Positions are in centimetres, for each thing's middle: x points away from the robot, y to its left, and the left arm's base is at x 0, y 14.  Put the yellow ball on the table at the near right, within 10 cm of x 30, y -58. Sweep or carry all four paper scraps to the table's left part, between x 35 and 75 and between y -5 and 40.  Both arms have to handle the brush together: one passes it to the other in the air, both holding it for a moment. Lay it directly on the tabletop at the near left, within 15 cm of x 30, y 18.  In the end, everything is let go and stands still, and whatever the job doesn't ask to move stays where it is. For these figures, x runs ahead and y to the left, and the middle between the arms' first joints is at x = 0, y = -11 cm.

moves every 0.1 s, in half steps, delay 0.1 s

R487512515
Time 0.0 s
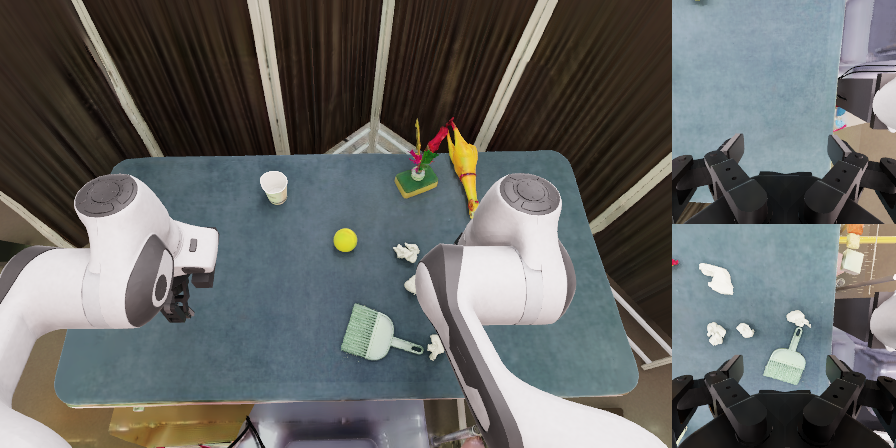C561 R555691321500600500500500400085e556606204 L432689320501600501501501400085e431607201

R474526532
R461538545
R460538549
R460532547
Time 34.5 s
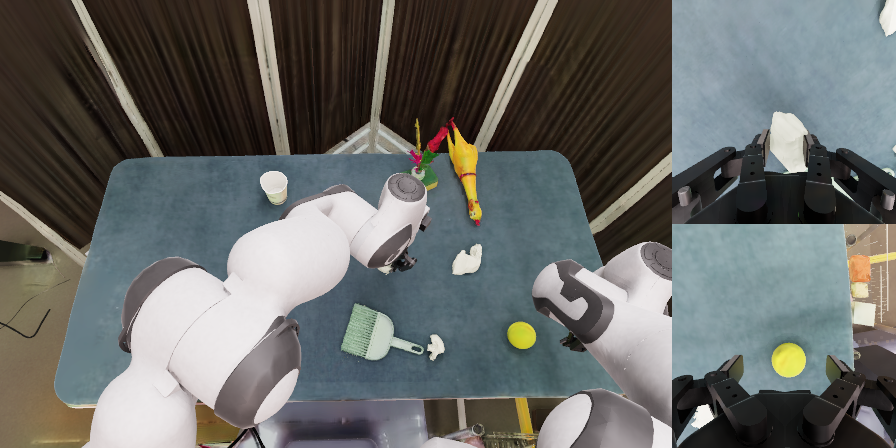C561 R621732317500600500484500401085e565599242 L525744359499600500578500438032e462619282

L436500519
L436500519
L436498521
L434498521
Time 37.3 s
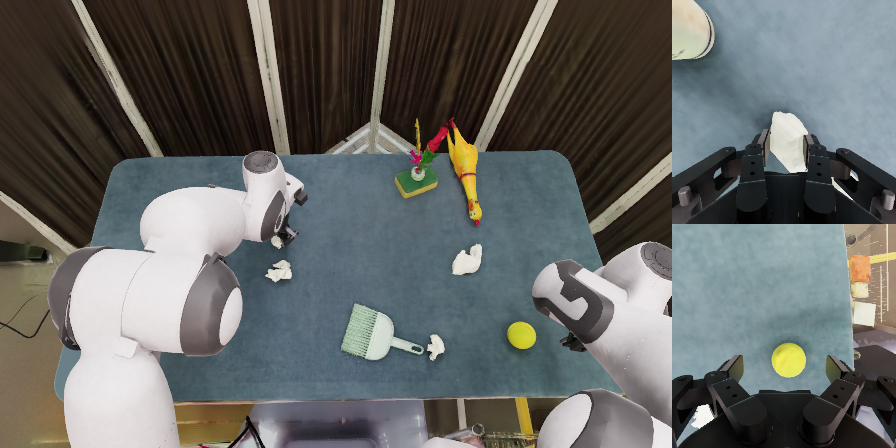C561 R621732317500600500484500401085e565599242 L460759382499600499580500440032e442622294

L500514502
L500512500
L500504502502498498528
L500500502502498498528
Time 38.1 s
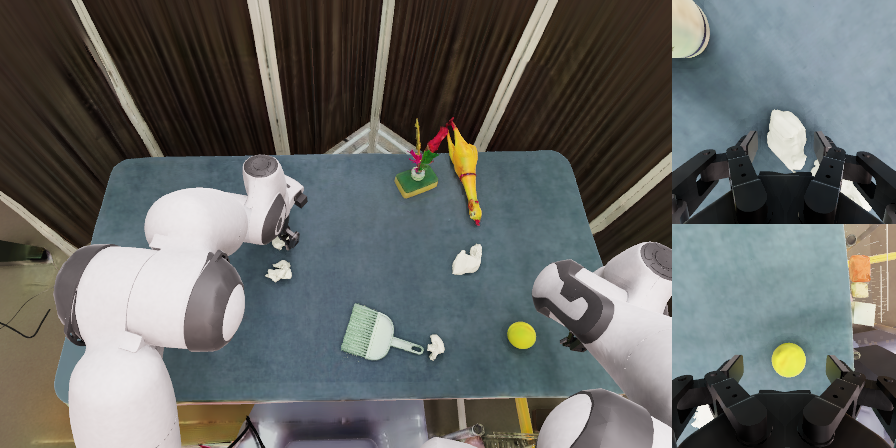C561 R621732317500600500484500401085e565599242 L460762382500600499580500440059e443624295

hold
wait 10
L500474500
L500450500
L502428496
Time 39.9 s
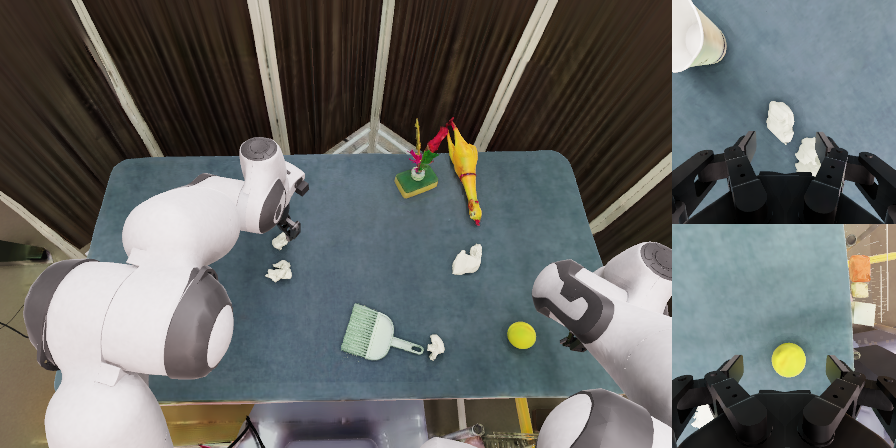C561 R621732317500600500484500401085e565599242 L463745380500600500580500440061e442616286

L551482460
L553498458500498502505
L555502460502498502505
L555502460502500502505
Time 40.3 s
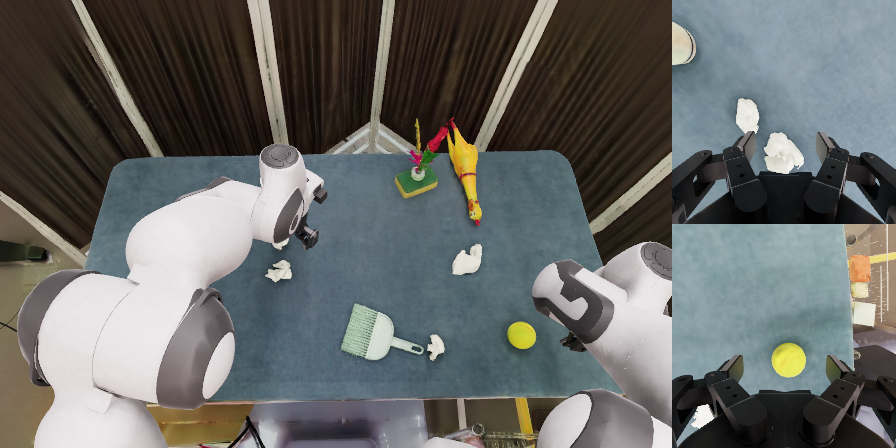C561 R621732317500600500484500401085e565599242 L474742372500600499581499441064e444612280

L553502460
L553500462
L555500462500498500500
L555502460
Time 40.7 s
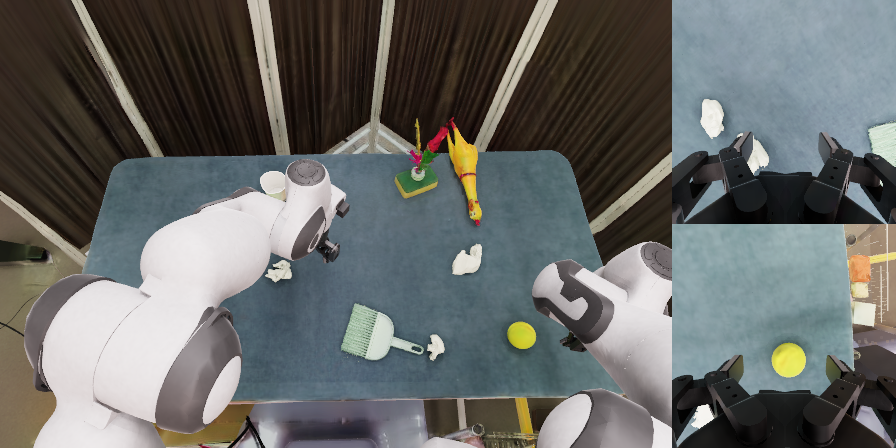C561 R621732317500600500484500401085e565599242 L486742363500600500580500441067e447610276

L553502460
L553502460
L555500460
L555502460500498502505
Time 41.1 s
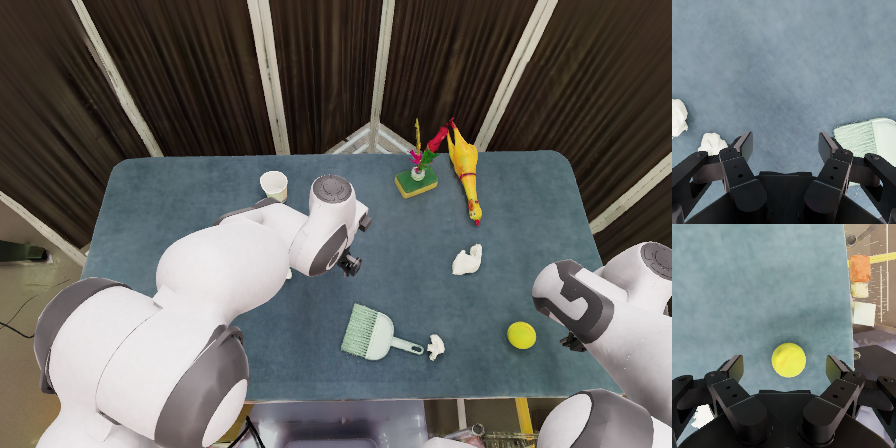C561 R621732317500600500484500401085e565599242 L500742353500600499581499441067e451609273

L555502462500498502505
L555502462
L555502462
L555502460
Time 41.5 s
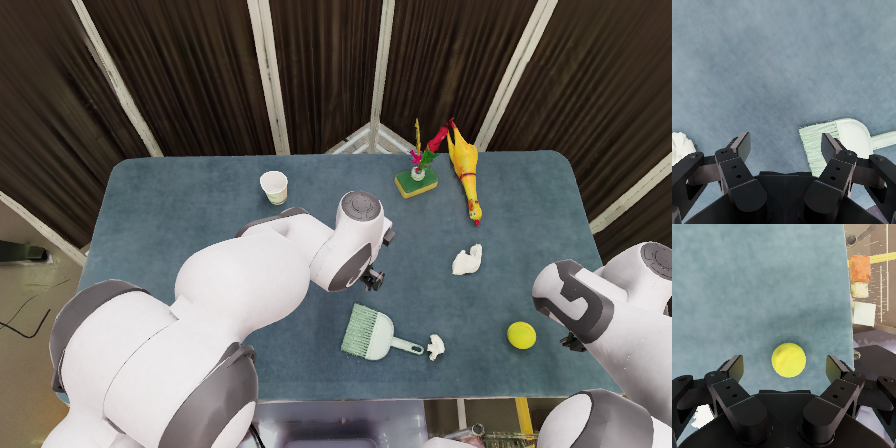C561 R621732317500600500484500401085e565599242 L512743345500600499581499441072e454609271

L555502462
L555504462502498500500
L555504464
L557504462
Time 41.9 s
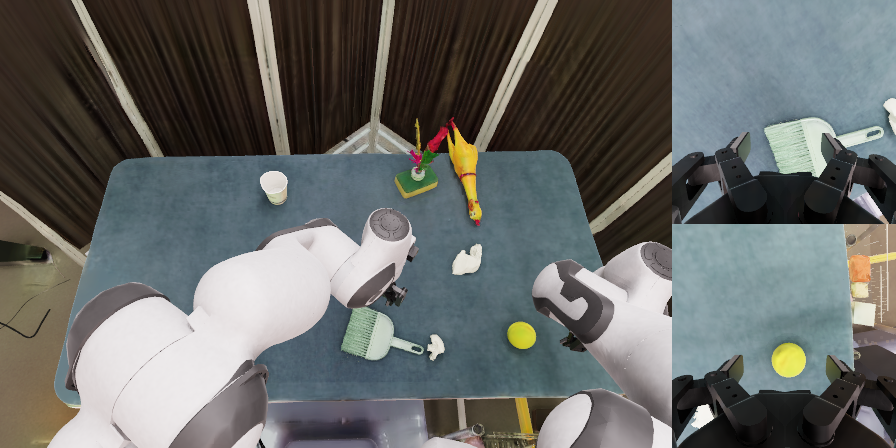C561 R621732317500600500484500401085e565599242 L522743337500600500581500442072e457610269

L557504462
L559502464
L557504464
L557502464500498502500
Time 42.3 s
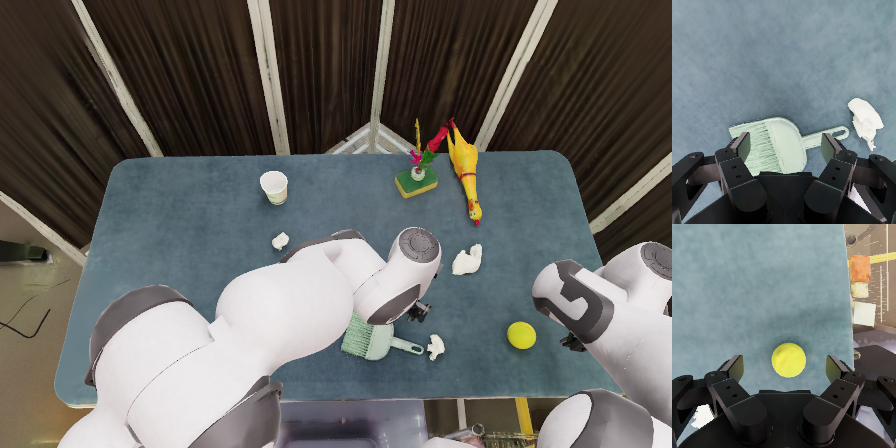C561 R621732317500600500484500401085e565599242 L536743327501600500581500442072e461611268

L557504462
L557502464
L555502466
L534502480
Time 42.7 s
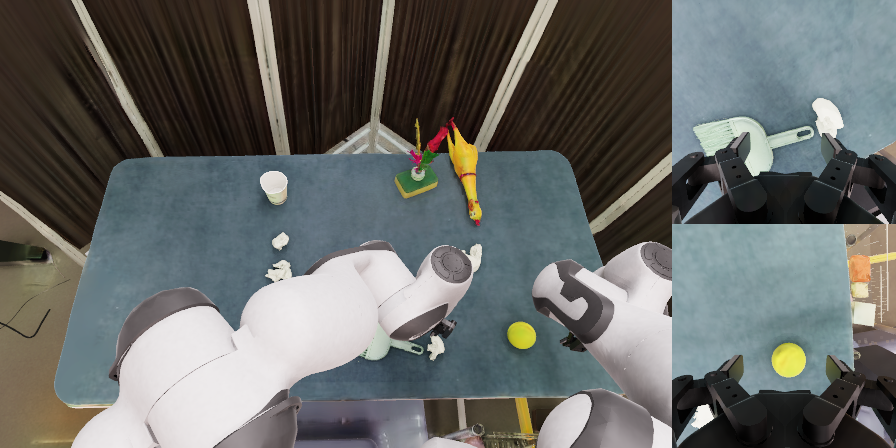C561 R621732317500600500484500401085e565599242 L546744319500600500582500442072e465612267

L527502484
L527502486
L534502478
L527502484
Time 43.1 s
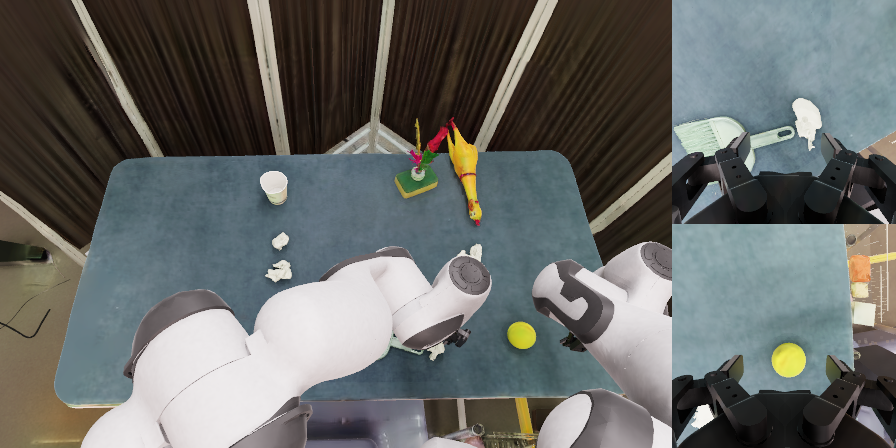C561 R621732317500600500484500401085e565599242 L553744314500600500582500442072e468614267

L517502493
L514502495
L517502491
L517502491
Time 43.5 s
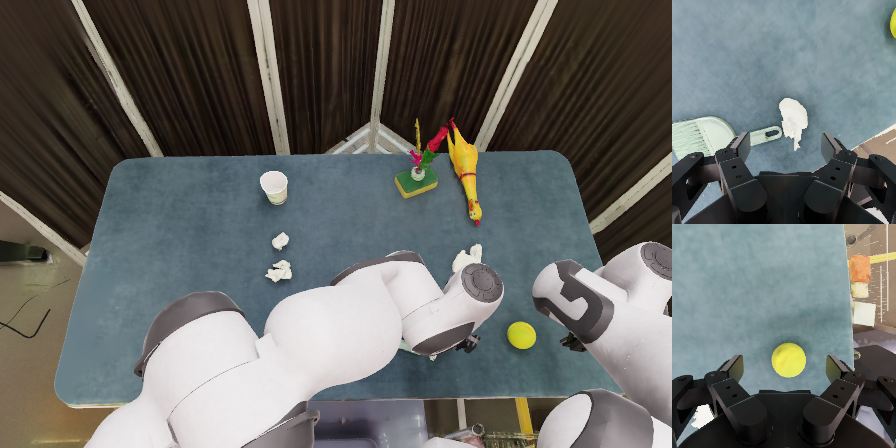C561 R621732317500600500484500401085e565599242 L556744312500600500582500443072e470615267

L512502495
L512502495
L513502493500498500500
L508500499
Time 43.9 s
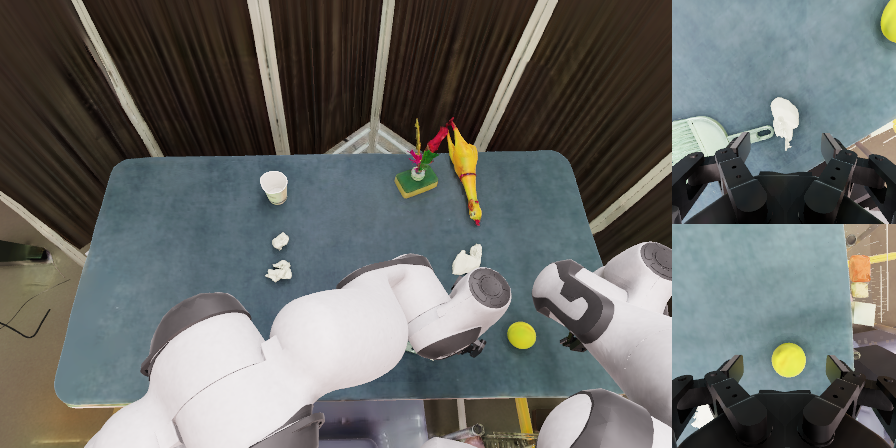C561 R621732317500600500484500401085e565599242 L559744310500600500582500443072e471615266

hold
hold
hold
hold
L500520502
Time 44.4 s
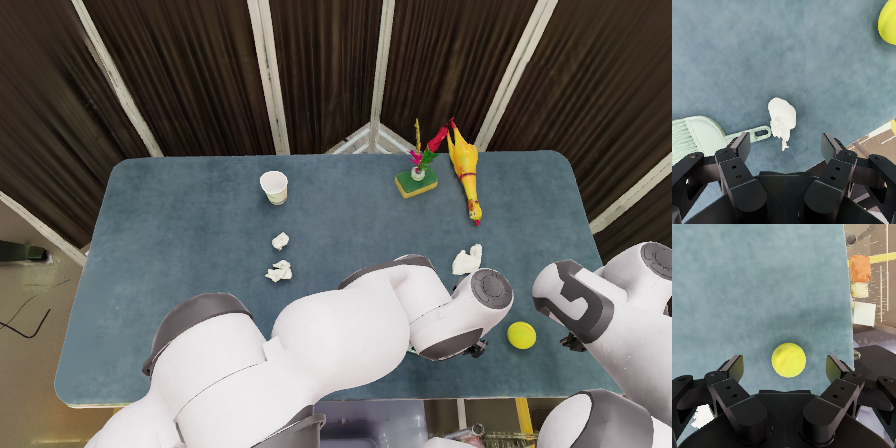C561 R621732317500600500484500401085e565599242 L559744310500600500582500443072e472616267

L496538504
L498554504
L498556504
L500552502
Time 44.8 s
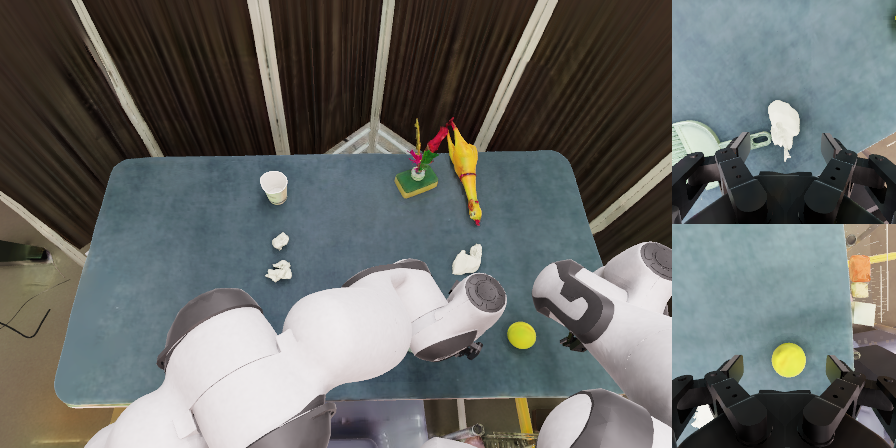C561 R621732317500600500484500401085e565599242 L558752311500600499582500443072e474619269

L502552502
L502542502
L502534502
L502514502502500500460
